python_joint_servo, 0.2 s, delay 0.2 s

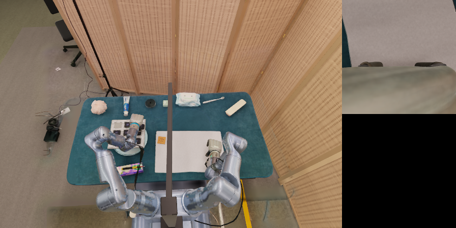R joints 63 -89 -15 -118 -5 100 -12, 337 -251 83, 12 46 -88, 97 -25 0, 57, tips -21 88 126, -35 133 145, -32 80 87, -47 77 77, -62 78 66. L joints -76 -73 1 -94 -1 52 45, 500 190 142, -1 -12 -99, 99 -14 1, 40, tips 0 89 122, 17 126 143, 24 77 98, 36 78 78, 52 78 69. Camera -129 -8 1287, 53 -1 -85, -3 -100 -1
right.servo_j([1.101, -1.558, -0.256, -2.067, -0.092, 1.741, -0.213])
right.gripper.move(0.057)
right.move_thumb(-0.021, 0.088, 0.126)
right.move_index(-0.035, 0.133, 0.145)
right.move_middle(-0.032, 0.080, 0.087)
right.move_ring(-0.047, 0.077, 0.077)
right.move_little(-0.062, 0.078, 0.066)
left.servo_j([-1.334, -1.277, 0.009, -1.645, -0.015, 0.916, 0.784])
left.gripper.move(0.040)
left.move_thumb(0.000, 0.089, 0.122)
left.move_index(0.017, 0.126, 0.143)
left.move_middle(0.024, 0.077, 0.098)
left.move_ring(0.036, 0.078, 0.078)
left.move_little(0.052, 0.078, 0.069)

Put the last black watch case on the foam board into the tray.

right.gripper.move(0.061)
right.move_index(-0.035, 0.132, 0.145)
left.servo_j([-1.204, -1.190, 0.020, -1.558, 0.138, 0.767, 0.708])
left.gripper.move(0.022)
left.move_thumb(0.000, 0.088, 0.123)
left.move_index(0.017, 0.127, 0.143)
